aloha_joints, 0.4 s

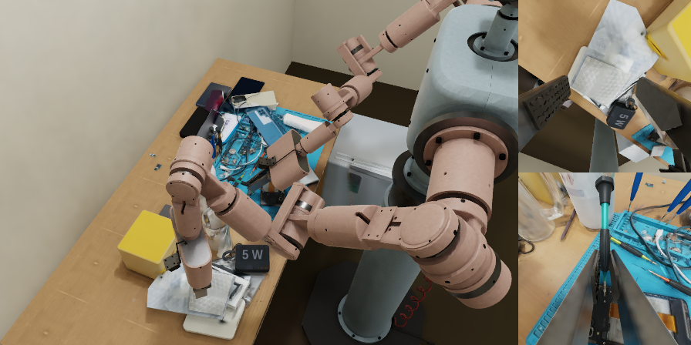R joints -51 99 19 -87 2 77 50, 443 69 60, 62 34 -71, 47 -88 -1, 11. L joints -129 -107 86 -105 26 138 -29, 437 416 148, 5 2 -100, 67 -74 2, 82. Camera 139 773 1042, 24 -59 -77, -93 -37 0
[-2.253, -1.871, 1.504, -1.824, 0.458, 2.415, -0.510, 1.00, -0.885, 1.736, 0.337, -1.515, 0.031, 1.339, 0.865, 0.13]

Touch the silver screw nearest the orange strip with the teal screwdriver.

[-2.253, -1.871, 1.504, -1.824, 0.458, 2.415, -0.510, 1.00, -0.909, 1.723, 0.316, -1.523, 0.010, 1.330, 0.883, 0.06]
